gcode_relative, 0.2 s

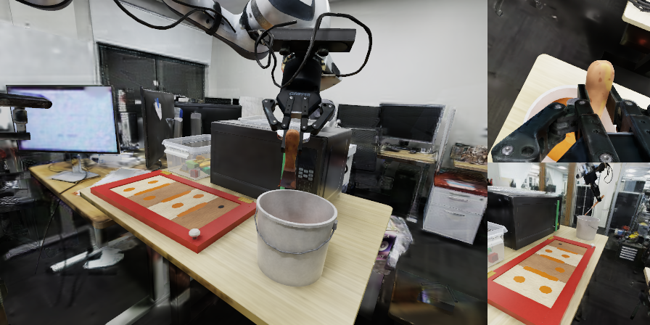R 468 -400 272, -54 -18 -82, -33 94 1, 23. Camera 74 -554 354, 81 52 -27, 55 -83 5

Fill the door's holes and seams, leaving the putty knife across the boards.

G91 G1 X2.9 Y-1.4 Z-46.2 A0.2 B0.1 C0.4 S0.3
